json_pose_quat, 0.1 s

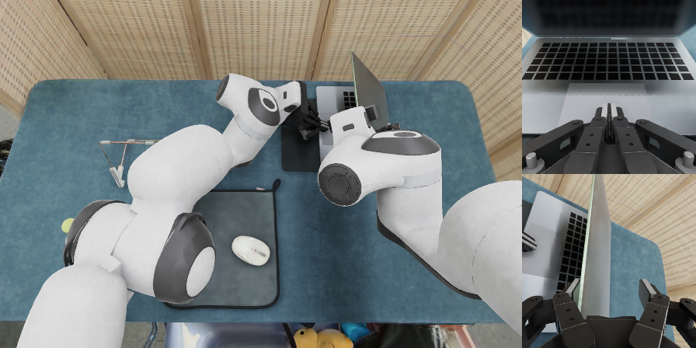R 624 -271 181, 64 -44 -63, 3 -81 59, 61. L 721 -183 32, 4 -83 -56, -100 -5 0, 1. Camera 249 -10 845, 36 0 -93, 4 -100 2
{"right": {"position": [0.624, -0.271, 0.181], "rotation": [0.287, 0.895, 0.121, 0.318], "gripper": 0.061}, "left": {"position": [0.721, -0.183, 0.032], "rotation": [0.325, 0.639, -0.608, 0.341], "gripper": 0.001}}

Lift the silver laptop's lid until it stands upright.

{"right": {"position": [0.620, -0.339, 0.216], "rotation": [0.224, 0.925, 0.086, 0.294]}, "left": {"position": [0.721, -0.183, 0.021], "rotation": [0.324, 0.639, -0.608, 0.341], "gripper": 0.000}}
